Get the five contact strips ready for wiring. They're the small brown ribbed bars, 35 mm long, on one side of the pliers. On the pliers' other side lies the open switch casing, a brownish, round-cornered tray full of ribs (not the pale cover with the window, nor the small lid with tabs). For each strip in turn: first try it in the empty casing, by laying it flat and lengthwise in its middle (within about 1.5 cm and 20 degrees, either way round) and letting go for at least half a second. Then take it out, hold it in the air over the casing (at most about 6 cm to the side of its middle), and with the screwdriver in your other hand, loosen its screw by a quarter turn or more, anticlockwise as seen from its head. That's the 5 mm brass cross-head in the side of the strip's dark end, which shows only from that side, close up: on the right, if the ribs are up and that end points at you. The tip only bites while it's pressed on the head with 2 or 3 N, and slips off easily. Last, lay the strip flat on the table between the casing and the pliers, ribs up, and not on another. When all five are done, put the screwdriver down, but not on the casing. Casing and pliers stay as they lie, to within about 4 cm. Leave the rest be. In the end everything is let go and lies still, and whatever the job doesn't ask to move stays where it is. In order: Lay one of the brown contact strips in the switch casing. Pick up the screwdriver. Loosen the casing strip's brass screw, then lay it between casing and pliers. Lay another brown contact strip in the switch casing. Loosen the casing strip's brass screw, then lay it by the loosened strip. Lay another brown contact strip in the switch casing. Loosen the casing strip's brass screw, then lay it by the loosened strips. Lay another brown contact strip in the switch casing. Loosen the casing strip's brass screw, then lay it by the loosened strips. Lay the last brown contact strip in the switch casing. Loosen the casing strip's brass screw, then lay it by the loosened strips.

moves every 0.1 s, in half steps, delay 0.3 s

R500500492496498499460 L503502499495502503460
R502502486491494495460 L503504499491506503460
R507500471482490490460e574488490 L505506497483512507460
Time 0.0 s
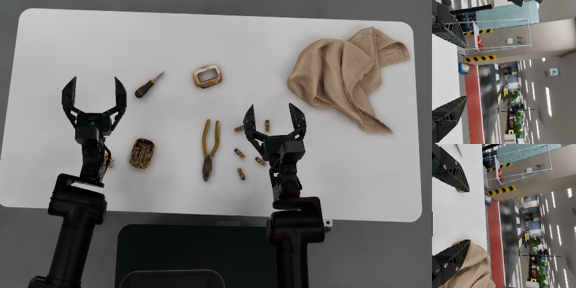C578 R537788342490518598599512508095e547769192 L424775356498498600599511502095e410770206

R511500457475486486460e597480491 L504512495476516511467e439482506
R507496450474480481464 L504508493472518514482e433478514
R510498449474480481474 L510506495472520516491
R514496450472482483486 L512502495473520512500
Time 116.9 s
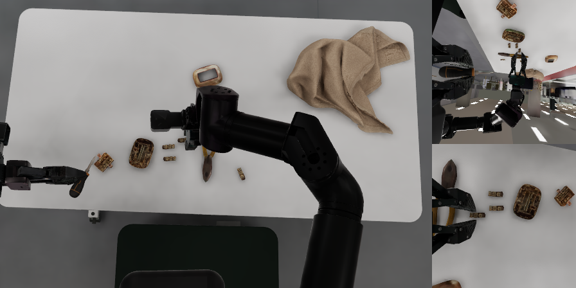C578 R481820320475597498494500600020e550709279 L422776287598521503521403512018e357708232

R528494484500462500500 L501498503505502512490
R528496484502462501500 L501498503507502513490
R526494483502462501500 L501498503507504513490
R529494482500462500500e523500495 L501498503505504512490
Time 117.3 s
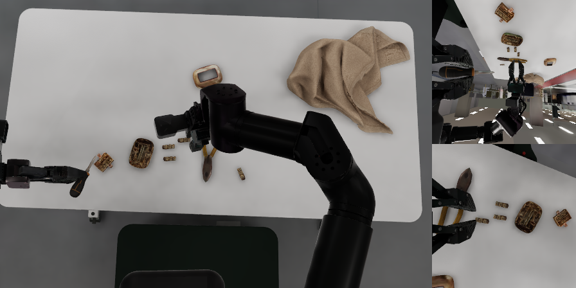C578 R484816317476597492471501596020e556705279 L422777287595531502530405508018e356706229

R526494483500460500500e521504494 L501498503505502510490
R522496482499462502500 L499500502505502510490
R524496484499462502500 L499500502507502513490
R529496486500462500500 L501498503507502513490
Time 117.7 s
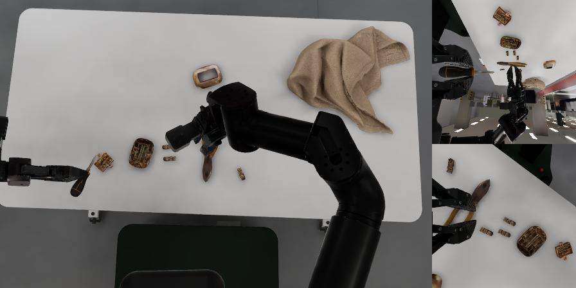C578 R490815314479597487448500586020e560703278 L423777287593538501538407504018e355704228

R529494488500462500500 L499498502505502512490
R528494486500462500500 L501498503505502512490
R527496488500462500500 L501498503507502513490
R528496486500462500500 L499498502507502513490
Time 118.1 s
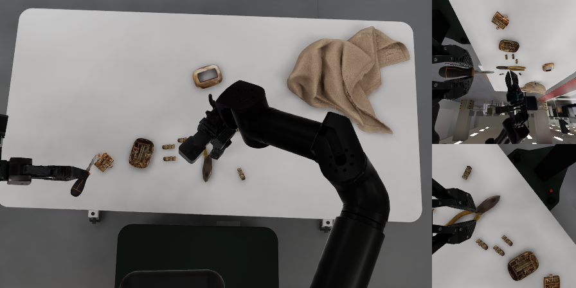C578 R496815309484597480424500565020e563704278 L423777287589546502546411500018e355703226

R525494487502462501500 L499498504505502512490
R523494486500460500500 L501500503505502512490
R523494486500460500500e498506499 L501500503507502513490
R525496487500462500500e500506500 L501498503507502513490
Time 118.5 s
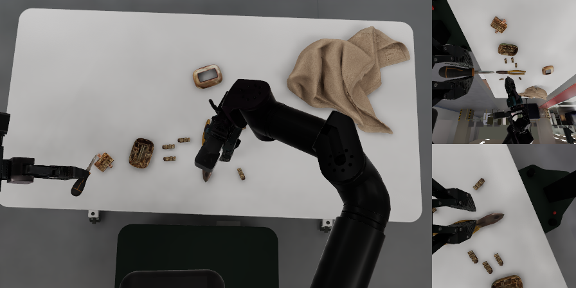C578 R502815305490597476409501541020e563703277 L423777288585553502553415496018e354702224

R520496483499462504500 L501498504507502513490
R521494486501462503500 L499498504505504512490
R522494484500462500500 L499498504505502512490
R522494484500460500500 L501500504507502511490
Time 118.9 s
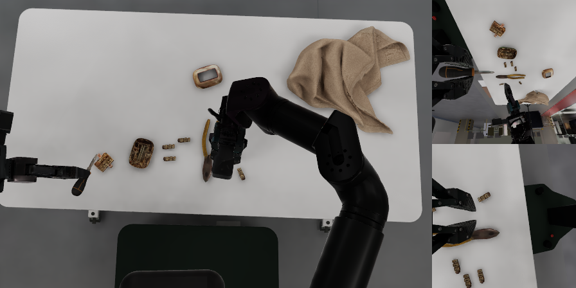C578 R508815302497597474401501513020e562704278 L423777288580560503560421493018e354701223

R510496495501476503500 L501500503505502506490
R508494494499480502500 L499500502504502508490
R511494491500476500500 L499500502503502509490
R509494492502478501500 L501498503504502508490
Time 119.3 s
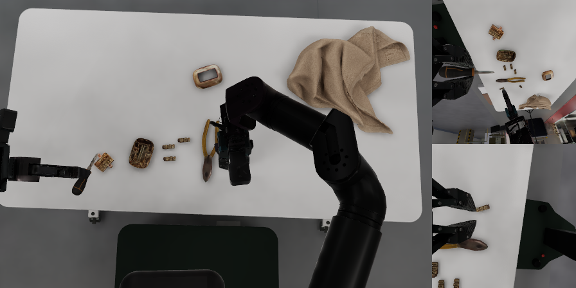C578 R514815298504597474401501487020e561704278 L423777288575566503565425489018e354701223

R500492494499486502500e504504499
R501492496499486502500e504506499 L499498502503500505490
R506496495501484503500 L497500501503500505490
R504496493499482502500 L499500502503500505490
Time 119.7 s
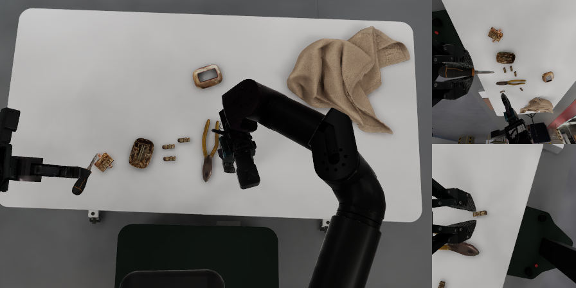C578 R517815297508597475404501473020e560703278 L423777288572569503569429487018e354700222

R502494492499486502500 L497500503503500505490
R499494497499490502500 L499498504
R499494496499492502500 L499500504503500505490
R497496501
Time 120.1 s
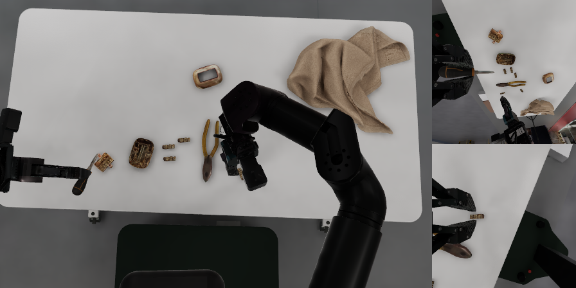C578 R519815295510597476407501463020e561704278 L423777288570571504571431486018e354700222

R494496500
R494494500
R494494500
R494496500
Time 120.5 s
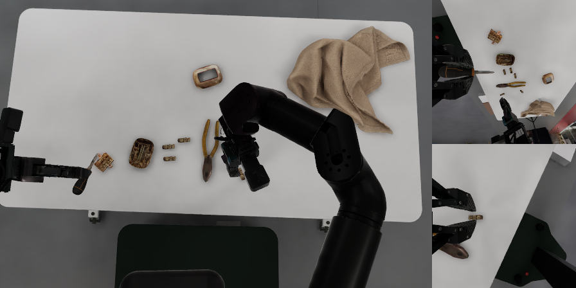C578 R520815295511597476408501460020e561704278 L423777289569572504572432485018e354700222

R496496501
hold
hold
hold
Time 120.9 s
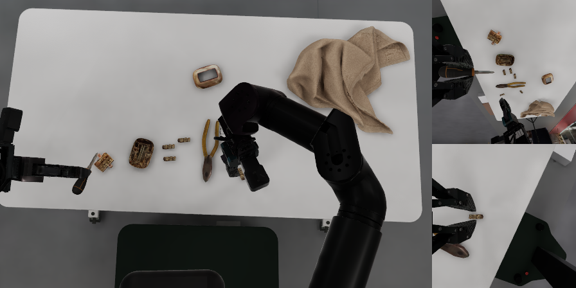C578 R519815295511597476409500459020e561704278 L423777289569572505572432485018e354700222

hold
R498506499
R499512497
R499524497
R499534497 L500500500501500503490
R497530497500498500500
R499524497 L500500500501502503490
R498512499 L500500500501502504490
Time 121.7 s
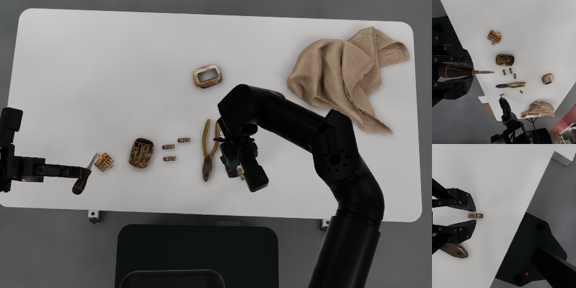C578 R519818295511597477409500459020e560705278 L423777289568573505573433485018e354700222

R501506498
R500504500500500500480 L503500499503502505490
R500504500500500500480
R500502500500500500487
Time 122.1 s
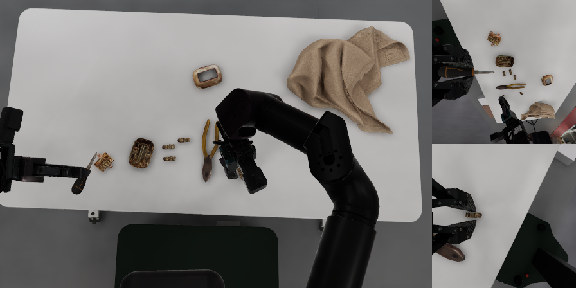C578 R519821294511597477409500458020e559708278 L423777289567574505574434485018e354700222

R500502500500502500490e505512497 L497500501503500505490
R500490500500502500490e509504497 L497500501502500507490
R501476498500502500490
R497460503500506500490 L498500499501500504490
